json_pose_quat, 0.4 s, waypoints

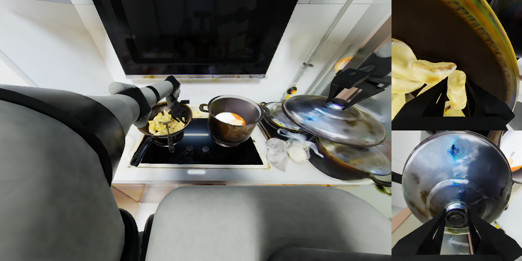R 382 -409 364, 0 0 -100, 94 34 0, 42. L 590 144 103, -6 -33 -94, -54 -78 31, 35. Base. Camera 64 61 559, 70 0 -71, 0 -100 0
{"right": {"position": [0.382, -0.409, 0.364], "rotation": [0.000, -0.573, -0.820, 0.001], "gripper": 0.042}, "left": {"position": [0.590, 0.144, 0.103], "rotation": [0.167, 0.944, -0.282, 0.018], "gripper": 0.035}, "base": [0.000, 0.000, 0.000]}

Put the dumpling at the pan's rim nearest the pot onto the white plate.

{"right": {"position": [0.382, -0.408, 0.365], "rotation": [0.000, -0.572, -0.820, -0.002], "gripper": 0.000}, "left": {"position": [0.588, 0.144, 0.106], "rotation": [0.167, 0.945, -0.282, 0.018], "gripper": 0.031}}
